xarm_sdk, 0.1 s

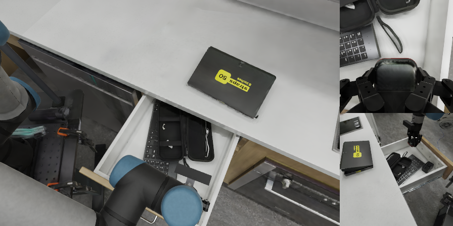R 583 -168 -62, 10 18 -98, 90 -44 1, 70. Camera 531 -243 653, 4 45 -89, 100 -8 0
arm.set_servo_cartesian([582.8, -167.7, -62.1, 179.5, -12.0, 64.0])
arm.set_gripper_position(702)

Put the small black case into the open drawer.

arm.set_servo_cartesian([582.4, -164.8, -89.0, 179.9, -12.1, 64.1])
arm.set_gripper_position(560)
